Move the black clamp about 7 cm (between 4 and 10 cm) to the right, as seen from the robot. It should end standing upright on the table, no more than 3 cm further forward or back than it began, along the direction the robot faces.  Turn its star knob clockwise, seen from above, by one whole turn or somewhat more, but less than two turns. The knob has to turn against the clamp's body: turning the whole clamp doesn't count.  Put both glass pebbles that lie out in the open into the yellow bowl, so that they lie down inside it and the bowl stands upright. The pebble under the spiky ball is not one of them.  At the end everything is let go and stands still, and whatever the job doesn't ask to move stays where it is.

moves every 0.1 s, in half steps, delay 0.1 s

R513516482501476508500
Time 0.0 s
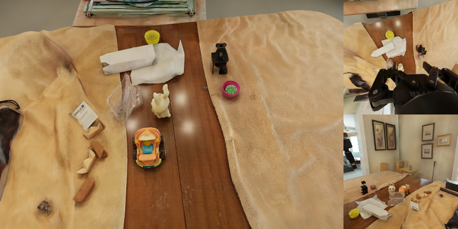C563 R495597404512596474598485489088e460523537

R528530461503450516500
R544548436504422524494
R557560416505404530494
R563566403509394529488
R566568394511390529493
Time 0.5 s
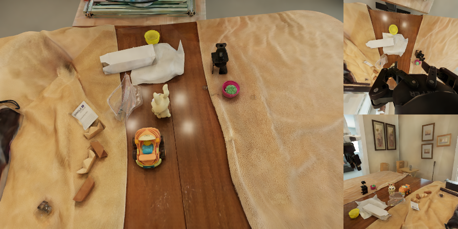C563 R500603399509597478597497526081e460516525

R565568390512388526486
R567568386512388524492
R567568386511386520486
R567568386513386520493
R565572388513384516486
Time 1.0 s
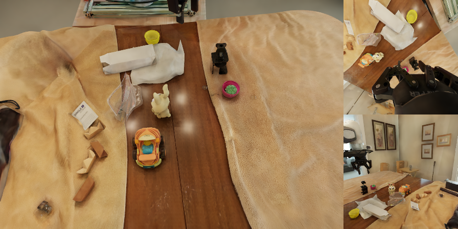C563 R512616384505599490557506582062e464507493

R564576392513384516492
R559588399512402512490
R554598406512418510500
R545618418507448507500
R541634427505470503500
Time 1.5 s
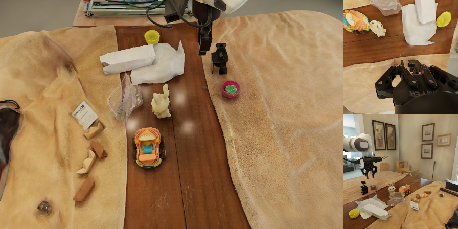C563 R522632370501600499498501600046e474510464

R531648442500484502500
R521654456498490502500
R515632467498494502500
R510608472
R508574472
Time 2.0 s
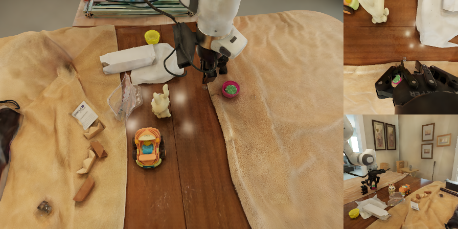C563 R526659365500600502489498599046e481520445

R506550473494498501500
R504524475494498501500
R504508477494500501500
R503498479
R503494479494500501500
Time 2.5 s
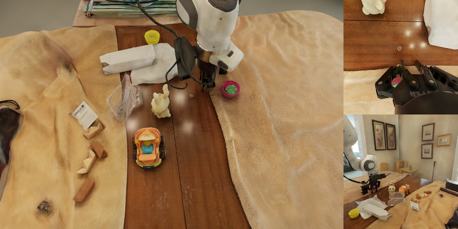C563 R527668364500600503488497599046e484525439

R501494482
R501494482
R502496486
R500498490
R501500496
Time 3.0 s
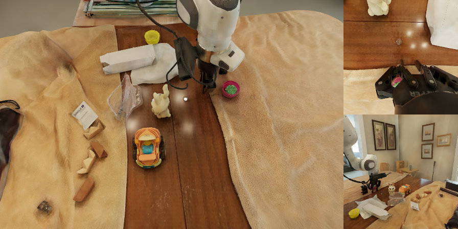C563 R527667362500600501488499599046e484525439

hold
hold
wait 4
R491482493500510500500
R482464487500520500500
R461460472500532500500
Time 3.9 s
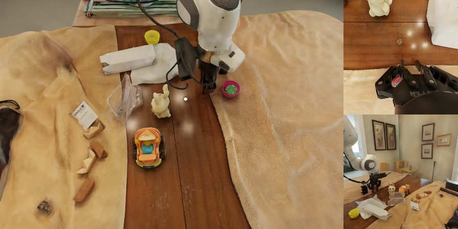C563 R527667360500600500491500600046e484526439

R441460463502540500500
R429472461504544499500
R425486460506546499500
R439500471508540497500
R459514482508534497500
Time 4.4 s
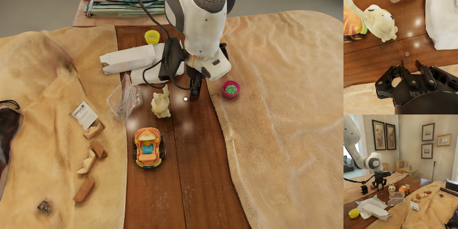C563 R516663351499600497514503599046e482525438

R481524495508522497500
R494532501508514497500
R503524506506508497500
R505514503505504495500
R507504503503504495500
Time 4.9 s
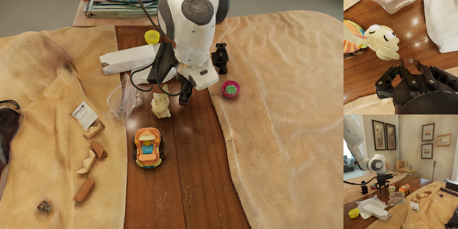C563 R511667349498600499525502597046e481527435

R506498501503502495500
R507498503503502495500
R505498503503502495500
R503500506
R503500506
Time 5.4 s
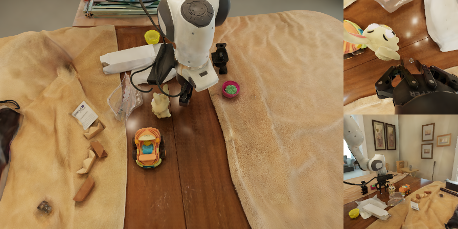C563 R511667349499600499527501596046e481528435

R501500504
R501500504
R501500504
R501500504
hold
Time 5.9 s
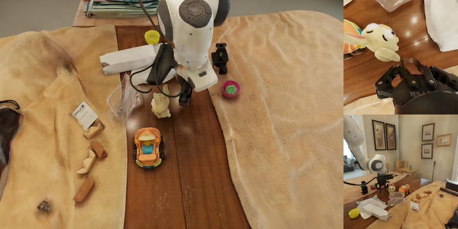C563 R511668349500600500526500596046e481528435

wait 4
R498504502
R499510506502500502500
R497514509
R497518509
R497518509502500502500
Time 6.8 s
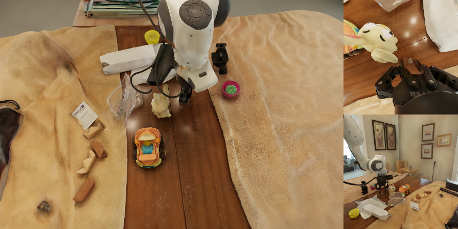C563 R511668350500600501526499597046e481528434

R497518509
R497516507
R497514507502500502500
R497512507502500502460
R497514507502498502460
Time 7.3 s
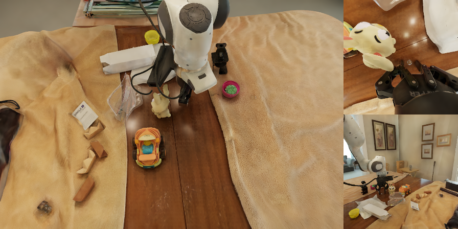C563 R511670351499600503526498597046e481529434

R497514507502500502460
R498516511502500502467
R500518512502500502477
R500518512502502502484
R500504512502502502484
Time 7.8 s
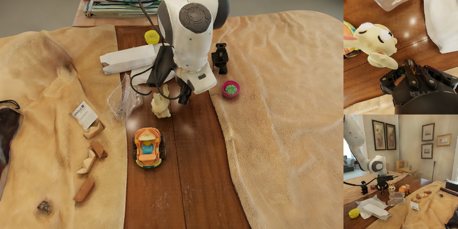C563 R511670350499600502526498597017e481529434

R500488512502502502484
R500452512
R500414510
R493372519502520502490
R486342529502536502490
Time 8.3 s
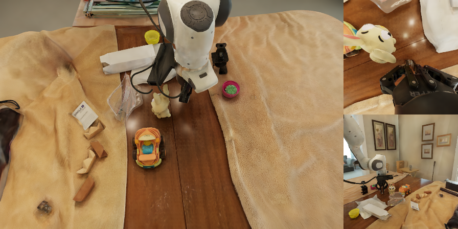C563 R511666351499600505526496596017e480527436

R468356568503548504490
R450382601503554506490
R433428637505556507490
R422462659505558507490
R420482667503558508490
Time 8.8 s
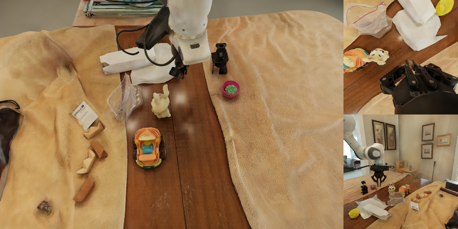C563 R507646359498600509548493587017e476517449

R422488669503558508490
R424486666501558508490
R425484662499558508490
R425484660497558509490
R425486660495558509490
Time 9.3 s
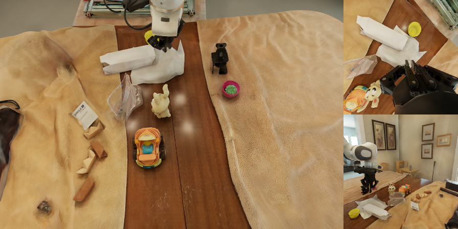C563 R493646389496598518577492563017e469509468

R427510652495546509490
R430534645493536507490
R447558610491522506490
R462574575488512504490
R476554540490506502490
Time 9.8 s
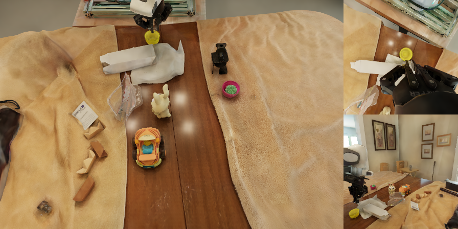C563 R483651414496598521590494544017e463506484

R483532517490504502490
R488514502492504501490
R489506496492504501490
R489504496492504503490
R491504495492504503490
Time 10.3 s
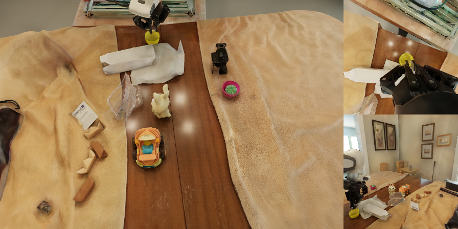C563 R481656418497598520590494543017e463506483

R492502499494502503490
R494502501
hold
hold
R502496502
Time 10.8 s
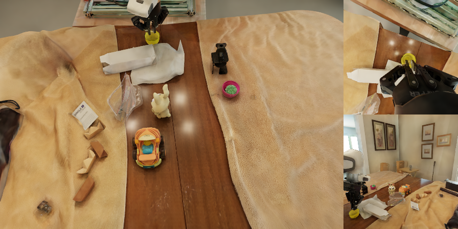C563 R480657417496598518591496542017e463506483

R504496501
R504496501
R502496502
hold
hold
